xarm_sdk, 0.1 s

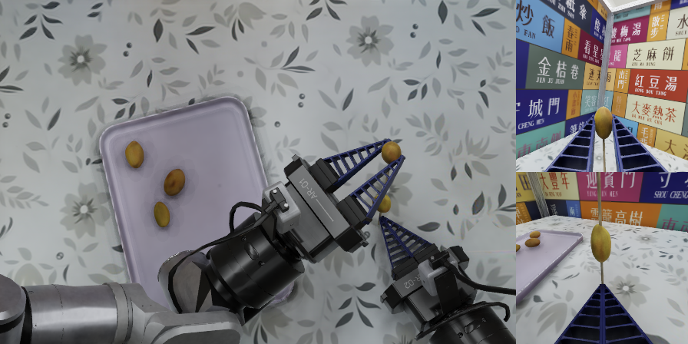R 349 -149 52, 85 49 -19, 50 -87 0, 2. L 384 -126 268, 54 -76 37, -84 -52 14, 22. Camera 134 28 1151, 26 -1 -97, -3 -100 0
right.set_servo_cartesian([349.0, -149.3, 51.8, 179.8, -79.2, 30.2])
right.set_gripper_position(15)
left.set_servo_cartesian([384.1, -126.3, 267.7, 20.8, -66.8, 102.7])
left.set_gripper_position(181)

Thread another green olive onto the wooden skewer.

right.set_servo_cartesian([349.0, -149.2, 51.6, 179.7, -79.2, 30.2])
right.set_gripper_position(0)
left.set_servo_cartesian([383.1, -126.3, 260.5, 21.2, -67.0, 102.4])
left.set_gripper_position(134)
